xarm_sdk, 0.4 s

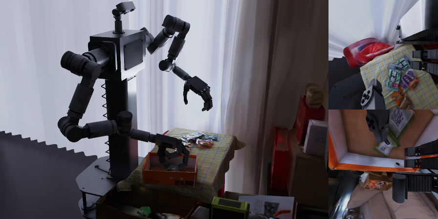R 426 -329 70, 13 -44 -89, -96 18 -22, 58, tips -59 -58 142, -74 -124 140, -50 -143 139, -6 -90 63. L 387 230 195, -31 3 -95, 95 11 -30, 99, tips -59 60 142, -81 170 130, -61 197 128, -11 105 33. Camera 907 -1738 897, -32 88 -34, 94 35 0
right.set_servo_cartesian([426.0, -328.9, 69.6, -165.9, -23.2, -106.0])
right.set_gripper_position(398)
right.move_thumb(-58.7, -57.8, 142.0)
right.move_index(-73.7, -123.8, 140.3)
right.move_middle(-50.2, -143.1, 138.9)
right.move_ring(-5.6, -89.9, 63.4)
left.set_servo_cartesian([386.8, 229.7, 195.3, -162.4, -3.6, 95.7])
left.set_gripper_position(652)
left.move_thumb(-59.1, 60.0, 142.4)
left.move_index(-81.4, 169.7, 130.4)
left.move_middle(-60.5, 197.3, 127.5)
left.move_ring(-11.2, 105.0, 32.5)

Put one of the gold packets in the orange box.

right.set_servo_cartesian([421.1, -311.7, 126.6, -166.4, -22.9, -105.1])
right.set_gripper_position(425)
right.move_thumb(-58.7, -57.9, 141.8)
right.move_index(-73.5, -123.5, 140.1)
right.move_middle(-50.0, -142.7, 138.8)
right.move_ring(-5.6, -90.0, 63.9)
left.set_servo_cartesian([386.5, 227.3, 195.0, -162.3, -3.2, 95.6])
left.set_gripper_position(656)
left.move_thumb(-59.0, 60.8, 142.1)
left.move_index(-81.3, 169.5, 130.4)
left.move_middle(-60.5, 197.2, 127.5)
left.move_ring(-11.3, 105.1, 32.2)
